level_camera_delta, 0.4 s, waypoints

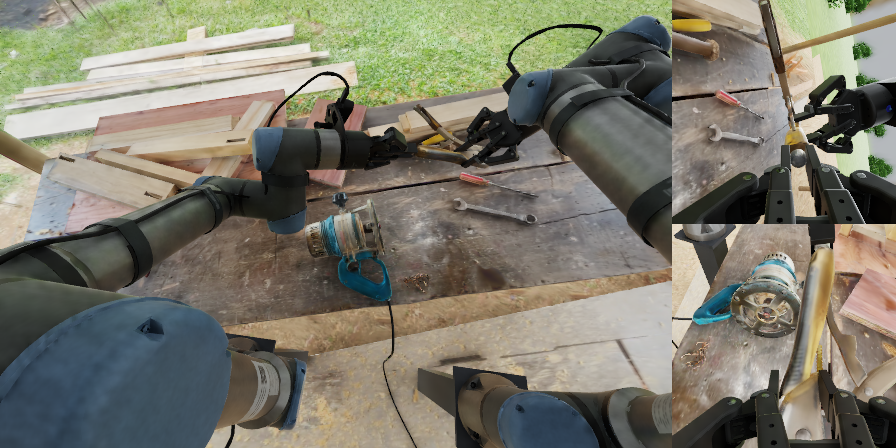R 243 538 401, -70 70 -14, -25 -5 97, 33. L 112 492 391, 89 38 23, 42 -90 -12, 14. Camera 784, -8 91 41, 100 9 0

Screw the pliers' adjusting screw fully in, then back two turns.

R500500500500500500467 L500501500560525515513
